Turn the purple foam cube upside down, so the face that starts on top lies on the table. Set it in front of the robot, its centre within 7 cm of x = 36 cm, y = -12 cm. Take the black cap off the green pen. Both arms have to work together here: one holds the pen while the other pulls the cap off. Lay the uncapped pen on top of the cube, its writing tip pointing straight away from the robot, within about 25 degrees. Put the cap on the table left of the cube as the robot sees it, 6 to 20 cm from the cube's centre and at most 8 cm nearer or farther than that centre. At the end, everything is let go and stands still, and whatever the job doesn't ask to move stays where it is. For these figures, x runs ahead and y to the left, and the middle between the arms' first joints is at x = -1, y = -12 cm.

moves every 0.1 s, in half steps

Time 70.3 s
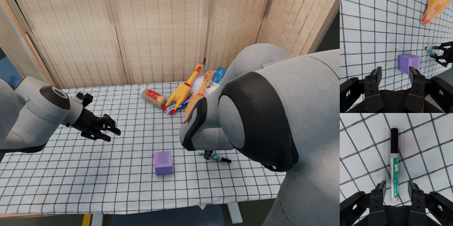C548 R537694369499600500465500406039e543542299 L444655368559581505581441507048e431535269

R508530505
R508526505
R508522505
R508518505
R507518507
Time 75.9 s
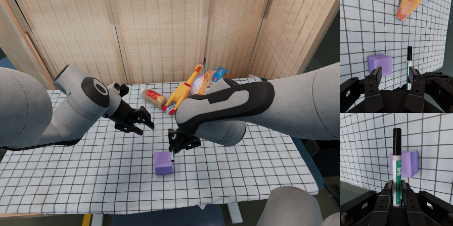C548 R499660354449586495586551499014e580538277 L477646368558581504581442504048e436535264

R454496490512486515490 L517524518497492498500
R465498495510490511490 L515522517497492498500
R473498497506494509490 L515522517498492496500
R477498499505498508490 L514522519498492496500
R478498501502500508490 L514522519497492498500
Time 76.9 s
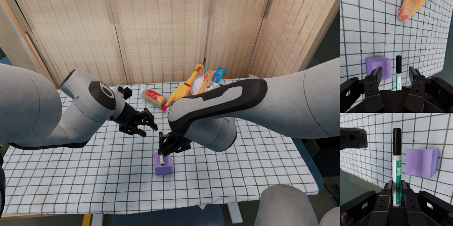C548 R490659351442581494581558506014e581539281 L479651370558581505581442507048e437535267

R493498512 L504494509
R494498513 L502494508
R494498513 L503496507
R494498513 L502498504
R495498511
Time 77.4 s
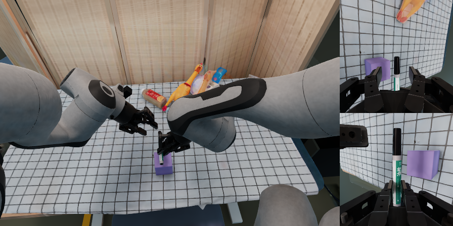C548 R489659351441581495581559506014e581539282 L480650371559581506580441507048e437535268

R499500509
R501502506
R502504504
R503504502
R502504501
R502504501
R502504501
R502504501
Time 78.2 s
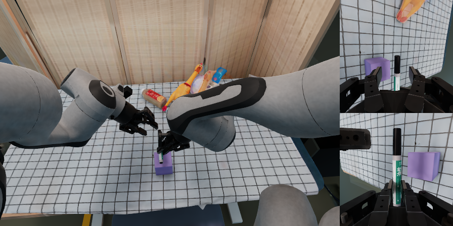C548 R489659352441581496580559506014e580539282 L480650371559581506580441508048e437535268

R502504501
hold
hold
hold
hold
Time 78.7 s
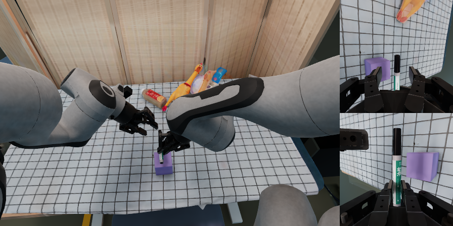C548 R489659352442581496581558506014e580539282 L480650371559581506580441508048e437535268

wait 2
L512512500500500500492
L523526501500500500492
L522526499500500500492
L524532499
L520532498
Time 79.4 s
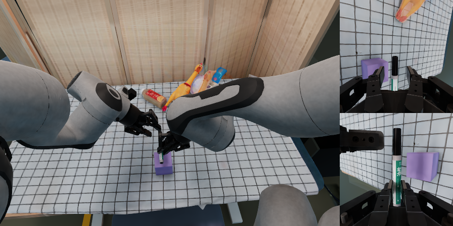C548 R489659352442581496581558506014e580539282 L484653371559581506580441509040e437536270

L519530500
L512522500
L509520501
L508516503
L510516504
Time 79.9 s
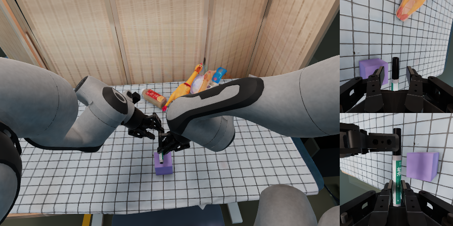C548 R489659352442581496581558506014e580539282 L486657370559581506580441509040e438536273

L507512504
L507514504
L508514505
L507512504
L507512504
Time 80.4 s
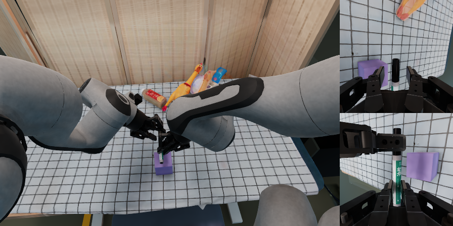C548 R489659352442581496581558506014e580539282 L487659371559581506580441509040e438537275

L505508503
L502506504
L502502504
hold
hold
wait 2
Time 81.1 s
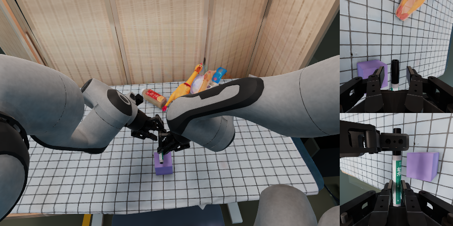C548 R489659352442581496581558506014e580539282 L488660371559581506580441508040e439537276

hold
hold
hold
hold
hold
hold
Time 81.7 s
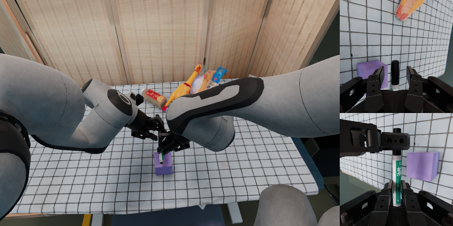C548 R489659352442581496581558506014e580539282 L488660371559581506580441508040e439537277

L498500499500500500460
L498500499500500500460
L498500499500500500461
L498500499500500500477
L498500499500500500486
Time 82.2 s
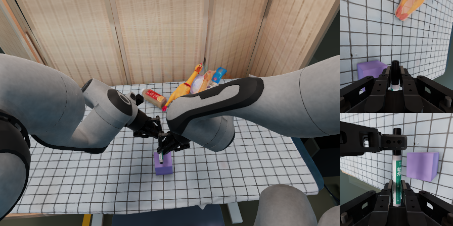C548 R489659352442581496581558506014e580539282 L488660371559581506580441507014e439537277

L498500499500500500486
L496500510500500500486
L497500519
L495500535
L493500548
L493500545
R498502492 L491502551
R494502487 L487504554
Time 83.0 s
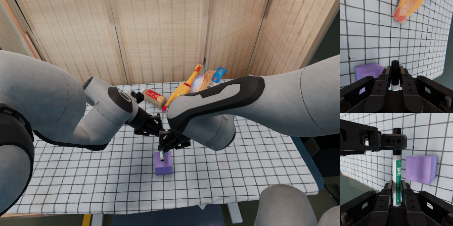C548 R490659355442581498581558506014e580539282 L489660374560580506579440507014e438537279

R493504481 L485504557
R492504479496494500490 L482504558
R491504477496494500490 L482504555
R496504488 L491502540
R499502497 L499500528496504502490
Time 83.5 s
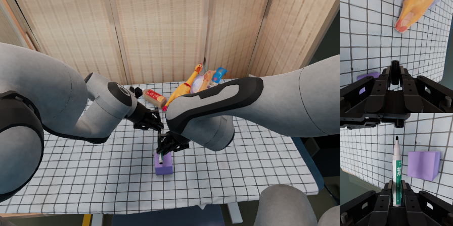C548 R488659352442581494581559507014e579539282 L487660382560580508579439508014e438539285

R504502505 L496500521497504505490
R506500509 L493500512495504504490
R506500509 L492500505495504504490
R506500509 L491500499495502504490
R506500509 L489498498495502504490
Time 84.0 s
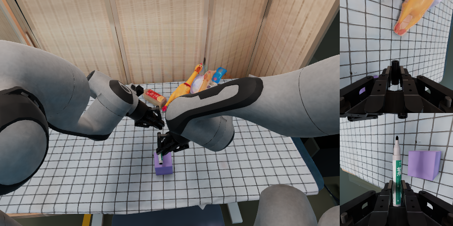C548 R488659351442581494581559507014e579539282 L488660384560580508579439507014e438540287

R505500508 L489498498495502504490
R504500505 L489498498495502504490
L492496497
L495496497
hold
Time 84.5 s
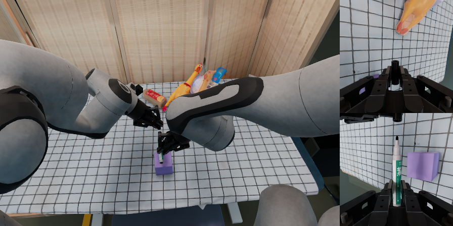C548 R489659352442581495581559507014e579539282 L487660384559581506580441508014e438540287

hold
hold
hold
L485502490500500507490
L467506481500500512490
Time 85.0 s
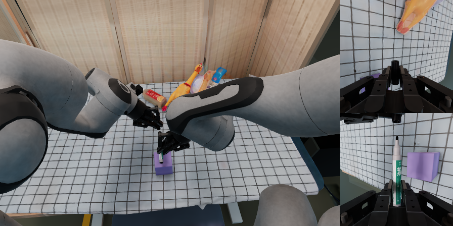C548 R489659352442581495581559507014e579539282 L486661384558582505581442508014e438540287

L442510468499500521490
L422512455498500525490
L421508452501498524490
R500506500502500494490 L417506445503496525490
R500510500500500488490 L414506441503496528490
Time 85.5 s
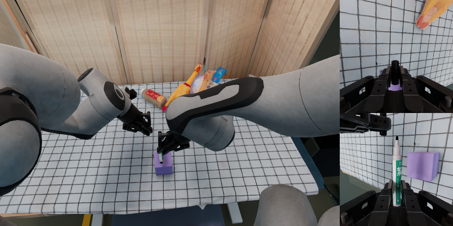C548 R489659352442581495581558506014e579539282 L474665379546589501589454508014e437539284

R502514501501500484490 L415506439502498530490
R503524502503498473490 L415514439504498531490
R506536506504498464490 L417522440503498533490
R505540508504498460490 L425526443504498531490
R505546510505498456490 L437542446504498531490
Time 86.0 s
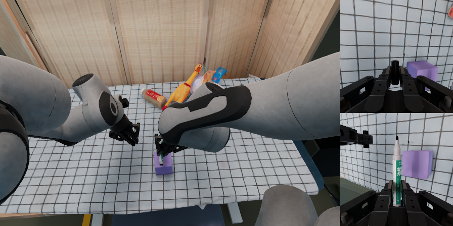C548 R489661351454589496588546507014e573537280 L459670370527596500596473509014e436537279

R504546517506498454490 L447556450503498533490
R504542519503500457490 L457560456504498531490
R503544521503500454490 L470572462503498528490
R503544521503498454490 L480580471503500525490
R503538518501498458490 L488578478502500520490
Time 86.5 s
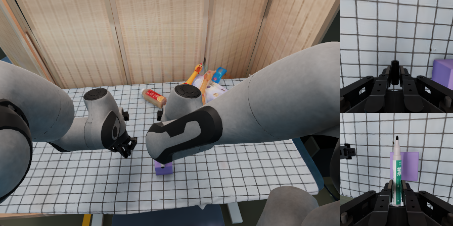C548 R489667352477597500597523508014e561536280 L452681363506600500599494509014e436538281

R501540517501498461490 L494576487501500513490
R501540517501498461490 L498566492500500507490
R501534517501498468490 L499550494
R499536516499498476490 L499540497
R499534516499498483490 L499532502503500502490
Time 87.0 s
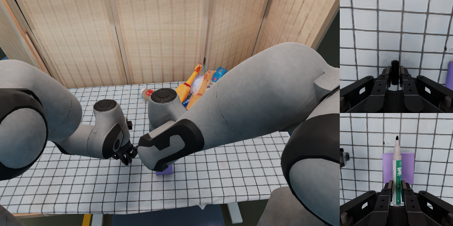C548 R489673352494600501600506508014e551536283 L451691361501600499600499509014e436541290

R502534515500498486490 L500526504
R500528514500498488490 L501522503
R499526513499498490490 L503522502
R496526514501498491490 L502522504
R494524513502498494490 L502520504
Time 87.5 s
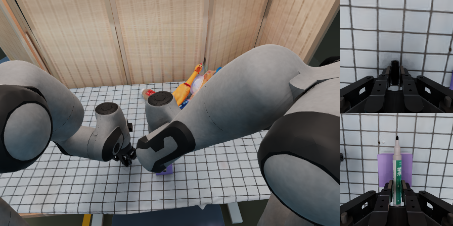C548 R490676353498600500600502508014e547537285 L451694361500600499600500509014e436542293

R493524512502498494490 L502520504
R493522512 L502518504
R491518511 L504516505
R491514511 L503512507
R490512512 L503510507
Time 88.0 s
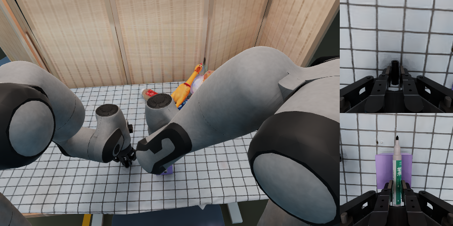C548 R491678353499600500600501508014e545537286 L451695361500600499600500509014e436543294

R490510512 L503508507
R491510511 L501508506
R493508507 L502508504
R496506502 L502506501
L502504501
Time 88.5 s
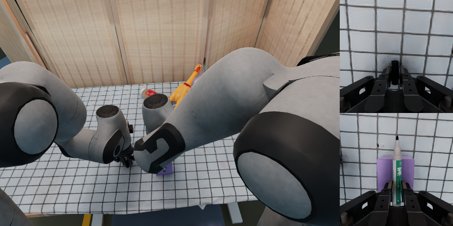C548 R490680355501600501600499509014e542538287 L451697361501600500600499509014e436543295

hold
R498496496
R498496496
R498496496
R499496494
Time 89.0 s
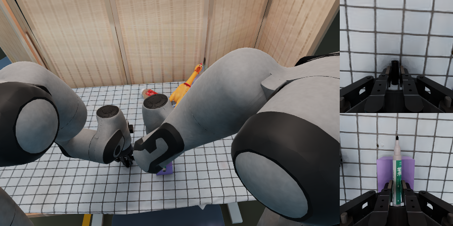C548 R489680355501600501600499508014e542538287 L451697362501600500600499509014e436543296

R500496496
R500496496
R500496496
R499496497
R501496498499500502526 L499498497500498500526
R501496498499500502526 L499498497500498500526
R504496498499500502526 L499498497500500500526
R504498498500500500517 L499498497500500500516
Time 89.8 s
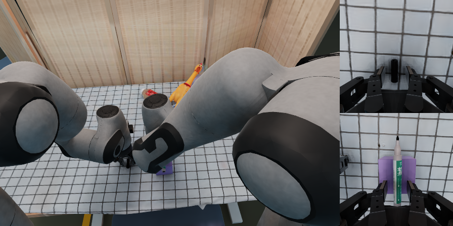C548 R489679354500600501600500508038e542538287 L451697362501600500600499509039e436543295

R504480498500498500505 L498476499
R507462497 L498454499
R511434498 L495418497
R515412498 L492384495
R519410500 L488376493
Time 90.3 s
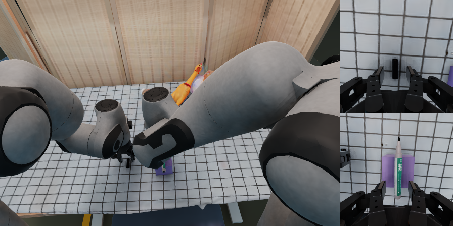C548 R489672354499600500600501510040e549537284 L450689363500600500600500510040e436541290

R522416502 L486380489
R523436505502504497500 L487406483
R523454508503504495500 L491432480
R522476509503504492500 L496460476
R521490511504504490500 L501480477
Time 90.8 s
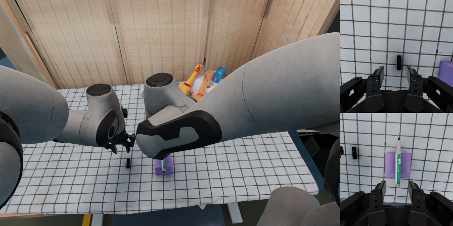C548 R490661353496600499599504510040e560535279 L448675364498600502599501510040e436537276

R520500513504504490500 L502490478
R518502513504504490500 L502492478
R518502513504504490500 L503492481
R518502513504504490500 L503490481
R514500511503504492500 L501490484
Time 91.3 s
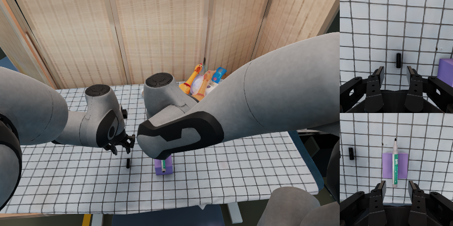C548 R491661353498600500600501509040e560535279 L448675363500600500600500510040e436536275

R508500510 L500490488
R501500506 L500490493
R498500503 L500494496
R496502502
R496502502
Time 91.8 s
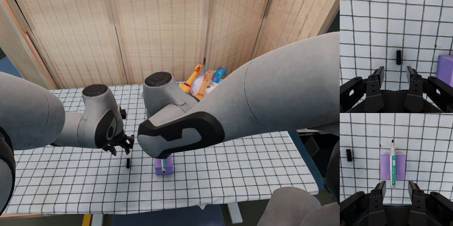C548 R492660354500600501600500508040e560535279 L448673361500600501600499509040e436536272

R499504502 L501504503
R501504503 L501504503
R501504503 L501504503
L501504503
L501504503
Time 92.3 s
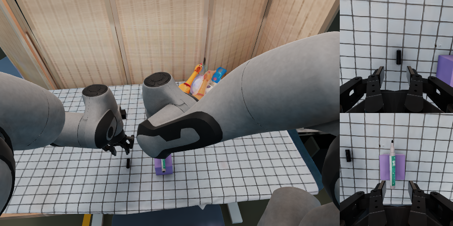C548 R492661354501600501600499508040e559535279 L448674361500600501600500509040e436536272

L501504503
L501504503
L501504503
L501504503
L501504503
L501504503
L501504503
L501504503
L501504503
L501504503
L501502506
L501502506
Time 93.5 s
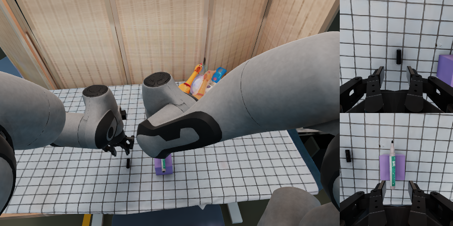C548 R492661354501600501600499508040e559535280 L448674361500600500600500509040e436536272

L501500506
